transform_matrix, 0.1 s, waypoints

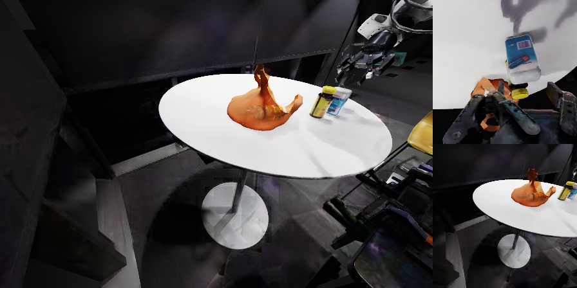R 508 -188 121, -1 68 -73, -98 14 14, 70. Camera 288 515 259, 65 -44 -62, -53 -85 4
matrix: -0.194 -0.981 -0.007 0.508 -0.716 0.137 0.685 -0.188 -0.671 0.138 -0.729 0.121; gripper: 0.070

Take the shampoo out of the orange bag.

matrix: -0.554 -0.827 0.093 0.505 -0.561 0.453 0.692 -0.183 -0.615 0.331 -0.715 0.153
